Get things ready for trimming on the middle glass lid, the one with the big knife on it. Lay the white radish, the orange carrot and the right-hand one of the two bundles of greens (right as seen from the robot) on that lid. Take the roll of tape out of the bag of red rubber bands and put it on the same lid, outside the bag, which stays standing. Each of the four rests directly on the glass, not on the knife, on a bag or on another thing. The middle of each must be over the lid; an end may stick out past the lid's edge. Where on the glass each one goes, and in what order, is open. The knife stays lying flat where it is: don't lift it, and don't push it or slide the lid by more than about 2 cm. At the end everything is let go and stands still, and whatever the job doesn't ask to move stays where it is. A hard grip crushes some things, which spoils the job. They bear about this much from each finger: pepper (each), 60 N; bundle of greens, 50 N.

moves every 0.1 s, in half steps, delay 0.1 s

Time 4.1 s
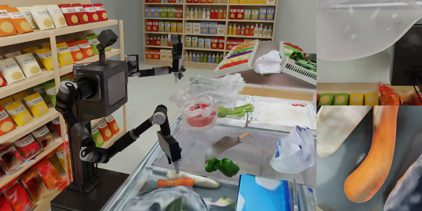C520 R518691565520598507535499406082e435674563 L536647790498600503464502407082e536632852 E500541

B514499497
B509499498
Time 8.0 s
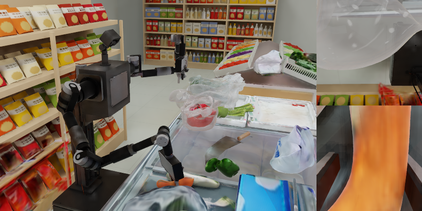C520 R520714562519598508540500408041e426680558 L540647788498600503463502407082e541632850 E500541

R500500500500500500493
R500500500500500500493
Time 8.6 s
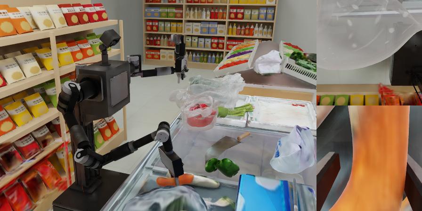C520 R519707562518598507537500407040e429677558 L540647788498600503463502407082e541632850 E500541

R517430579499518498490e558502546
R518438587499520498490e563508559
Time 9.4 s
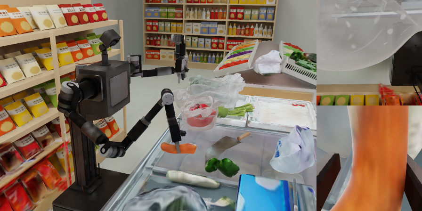C520 R525681594520598501508500400040e452674577 L540647787498600503463502407082e541632849 E500541

hold
hold
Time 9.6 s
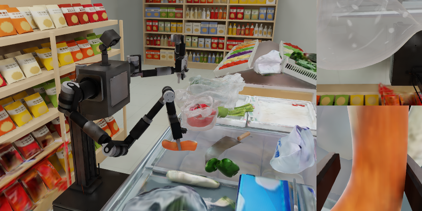C520 R526681597520598502509500400040e454673579 L540647788498600503463502407082e541632850 E500541

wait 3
R513536536e499518515
R535616621498502501490e496556553
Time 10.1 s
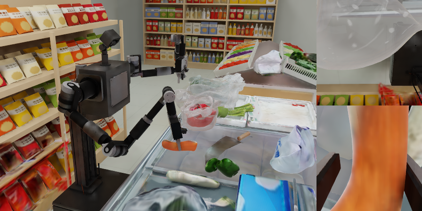C520 R526682597521598502508500400040e454675580 L540647788498600503463502407082e541632850 E500541

R533674693e490580581
R511646674501496502490e489566571
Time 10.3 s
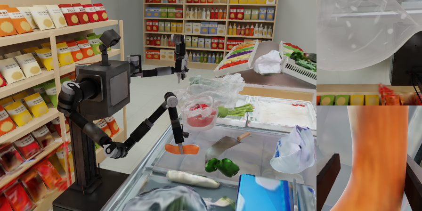C520 R530696611521598500505499400040e453680585 L540647787498600503463502407082e541632849 E500541

R498566582e491532533
R498514518
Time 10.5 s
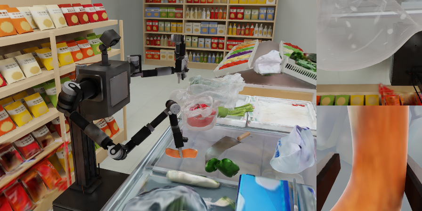C520 R531709628520598502508500400040e452686592 L540647787498600503463502407082e541632849 E500541

hold
hold
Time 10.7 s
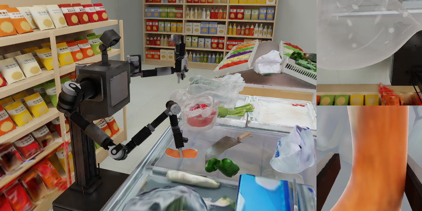C520 R531710629520598502508500400040e452687593 L540647788498600503463502407082e541632850 E500541

hold
R500496500500500500540
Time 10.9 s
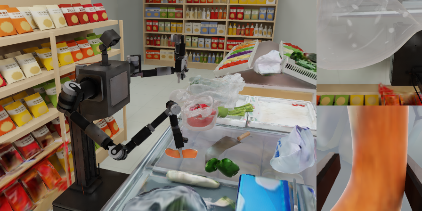C520 R531710629520598502508500400040e452687593 L540647788498600503463502407082e541632850 E500541

R500496500500500500540
R500478500499500498521
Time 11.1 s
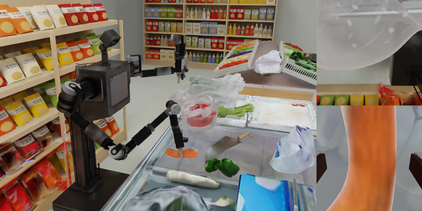C520 R531709629521598502508500400070e453686593 L540647788498600503463502407082e541632850 E500541

R500458500e516492520
R502432499502518499500e530482534
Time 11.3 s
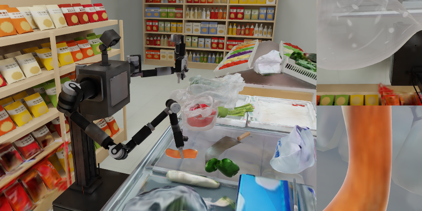C520 R531706628521598501507499400081e454686593 L540647788498600503463502407082e541632850 E500541

R501416504502532499500
R501446504499520498500
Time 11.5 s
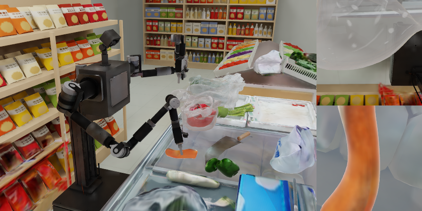C520 R531699627521598499498500400081e456684596 L540647788498600503463502407082e541632850 E500541

R503484503
hold
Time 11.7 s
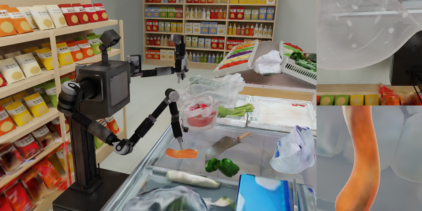C520 R532693628522597498493500400081e459681597 L540647788498600503463502407082e541632850 E500541

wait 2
R512496470502504499500e500496494
R542486392501516497500e500486478
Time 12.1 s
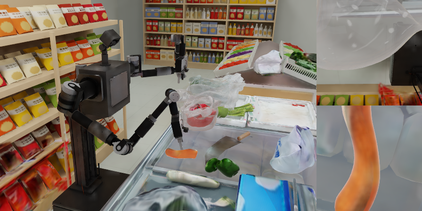C520 R532693627522598498492500400081e459681597 L540647788498600503463502407082e541632850 E500541

R558480304501528497500e498474462
R546482260500534500500e497468452
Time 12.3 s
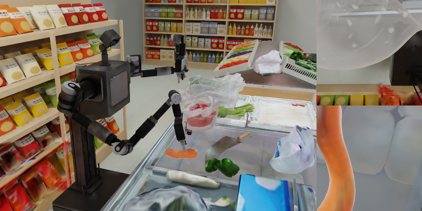C520 R537692613522597497486500401081e459679595 L540647788498600503463502407082e541632850 E500541

R518492277501530504500e496468455
R500500353501518504500e497478469
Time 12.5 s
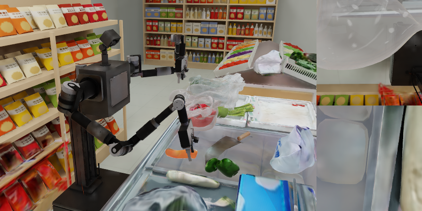C520 R541691588521597494474500403081e459676590 L540647788498600503463502407082e541632850 E500541

R495502442501508502500e497492486
R498500490
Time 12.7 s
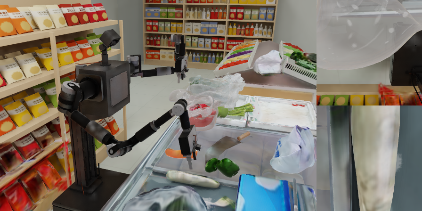C520 R541691574520598493468500405081e458674587 L540647788498600503463502407082e541632850 E500541

hold
hold
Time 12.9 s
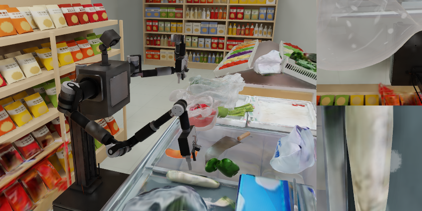C520 R540691573520598493467500405081e458674587 L540647787498600503463502407082e541632850 E500541

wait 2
R504540500e483518489
R506616504499498498500e449550473
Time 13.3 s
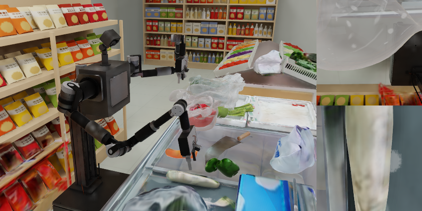C520 R541692574521598493468500405081e457675586 L540647787498600503463502407082e541632850 E500541

R496636506e442556471
R487578501e468528484
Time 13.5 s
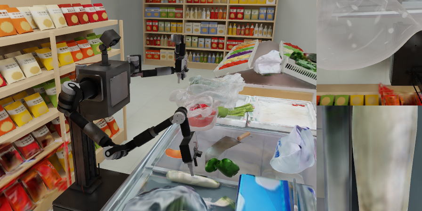C520 R543705576522597493469500405081e453679584 L540647788498600503463502407082e541632850 E500541

R495520498
hold
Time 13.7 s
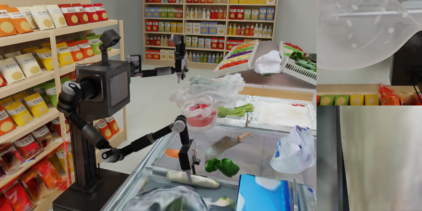C520 R541711576520598493469499405081e450683583 L540647788498600503463502407082e541632850 E500541

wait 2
R500498500501500502491
R500500500501500502491
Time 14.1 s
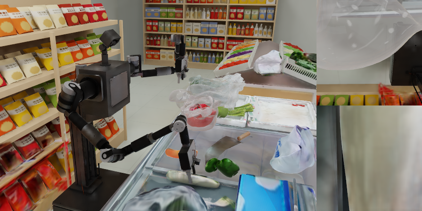C520 R542711576520598493469500405078e450682583 L540647788498600503463502407082e541632850 E500541

R500500500500500500481
R500500500500500500481
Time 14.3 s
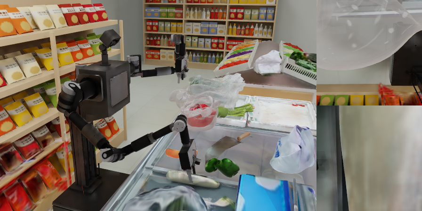C520 R542711576520598493469500405068e450682583 L540647788498600503463502407082e541632850 E500541

R500500500500500500481
R500500500500500500481
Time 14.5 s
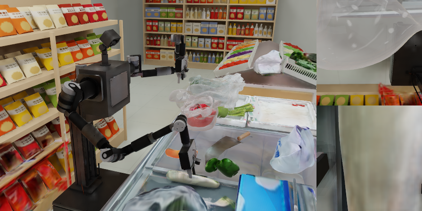C520 R542711575520598493469500405053e450682583 L540647788498600503463502407082e541632850 E500541

R500500500500500500481
R500500500500500500481
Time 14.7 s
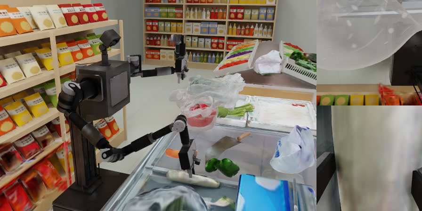C520 R542711575520598493469500405046e450682582 L540647788498600503463502407082e541632850 E500541

R500500500500500500491
R500500500500500500491
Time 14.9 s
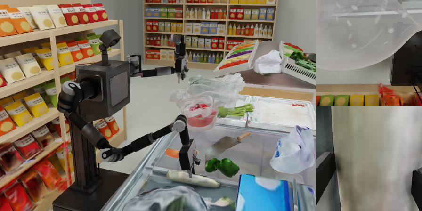C520 R542711575520598493469500405046e450682582 L540647788498600503463502407082e541632850 E500541

R500472500500500500491
R500444500
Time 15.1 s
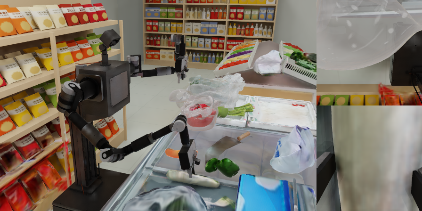C520 R541710575520598493469499405046e450681582 L540647788498600503463502407082e541632850 E500541

R479430508
R454430515
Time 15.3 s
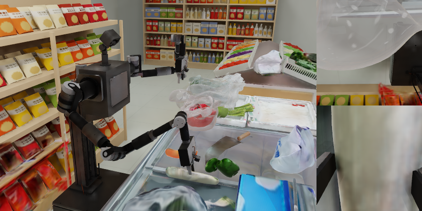C520 R540704576519598493469499405046e451679582 L540647788498600503463502407082e541632850 E500541

R440438523e494510507
R431446522e493516509
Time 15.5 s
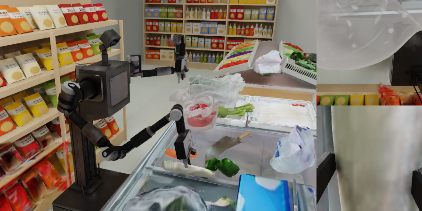C520 R534697578519598493469499405046e451679581 L540647788498600503463502407082e541632850 E500541

R429448527
R428448525
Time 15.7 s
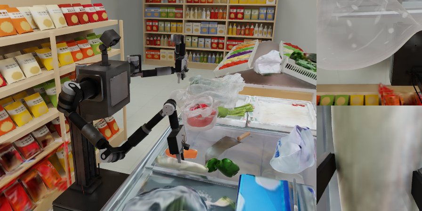C520 R526691580519598493469499405046e450681582 L540647788498600503463502407082e541632850 E500541

R460470513
R493492503
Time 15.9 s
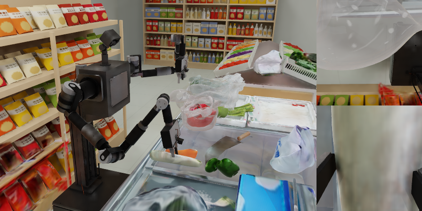C520 R520687583520598493469500405046e449681582 L540647788498600503463502407082e541632850 E500541

hold
hold
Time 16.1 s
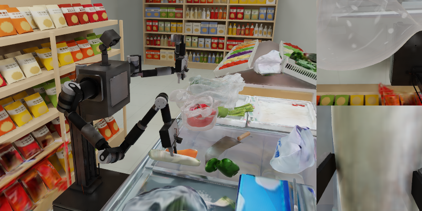C520 R519686583520598493469500405046e449681581 L540647787498600503463502407082e541632850 E500541

hold
R505528530e498516516
R511586607500504500490e487554550
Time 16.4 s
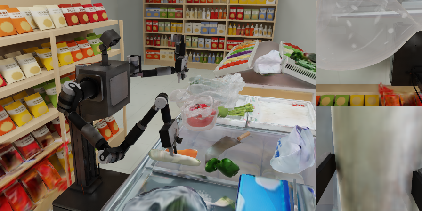C520 R520687584520598493468500405046e449683582 L540647787498600503463502407082e541632850 E500541

R506626667e478576577
R497602649e480562570
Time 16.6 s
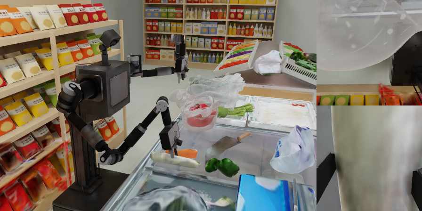C520 R520697596520598492465499406046e447688587 L540647787498600503463502407082e541632849 E500541

R493548571e490528534
R498510518
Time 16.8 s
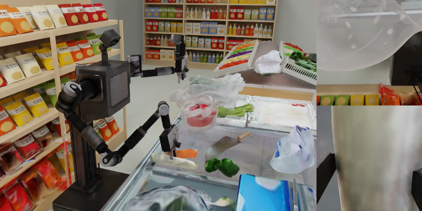C520 R520706610520598493467500406046e445694594 L540647787498600503463502407082e541632849 E500541

hold
hold
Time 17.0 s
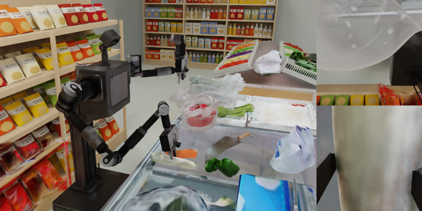C520 R520706611520598493467500405046e445694594 L540647787498600503463502407082e541632849 E500541

hold
R500498500500500500536 L500500500498546501460
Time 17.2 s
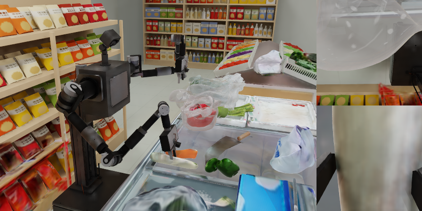C520 R520706611520598493467500405046e445694594 L540647787498600503463502407082e541633849 E500541

R500496500500500500536 L500500500498594501460
R500484500500500500515 L499502498499588503474
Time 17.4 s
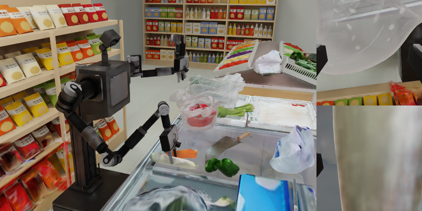C520 R520706611520598493467500406074e445694594 L540647788498600502441501419052e542634848 E500541

R500474500 L499502496499568503486
R502470499 L499500498498562501495
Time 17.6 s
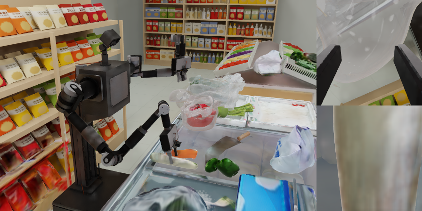C520 R520705610520598493467500406081e446693594 L540647787498600503419500441036e543637845 E500541

R502480499 L499500498498544501500
R498458494 L507482474498534501500
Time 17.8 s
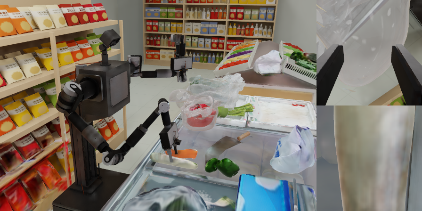C520 R520702610520598492467499406081e448691593 L540647787498600502409499459034e543638843 E500541

R496432489e532468505 L517462449500536500500e521462449
R493428471e528466496 L519452437500538500500e520448441
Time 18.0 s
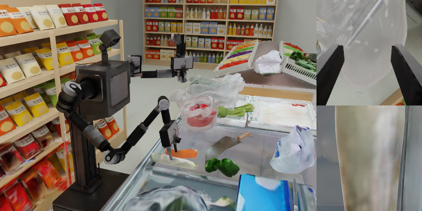C520 R520697609520598492466499406081e450689593 L541645784498600502404499472033e545637839 E500541

R488436457 L518452440500538500500
R483442444 L517452438500538500500
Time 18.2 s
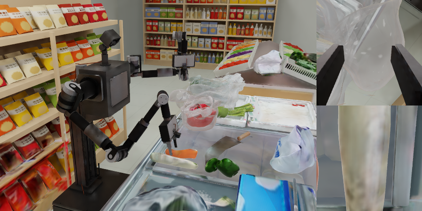C520 R519690607520598493467500406081e453686593 L543640778498600502401498486033e547632833 E500541

R480446441 L518454435498538501500
R489470466 L509472462498522501500e504468471
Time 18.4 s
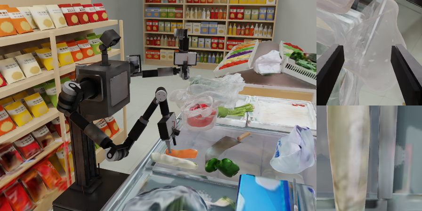C520 R517684601520598493467500406081e454682589 L545635771498600502400498500033e548628826 E500541

R498490488 L500492489e499482503
hold
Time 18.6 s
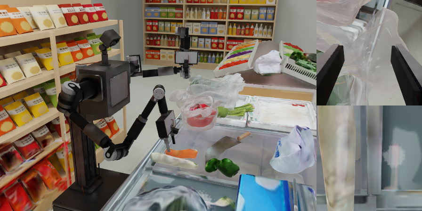C520 R516681597521598493466500406081e453680587 L546633767498600502400498506033e549626822 E500541

hold
hold
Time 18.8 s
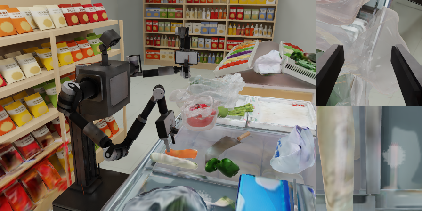C520 R516681597521598493466500406081e453680587 L546633767498600502400498506033e549625822 E500541

L504504488502502499500e501496491
L511520451506512498500e503490469
L519540409511522496500e504484438
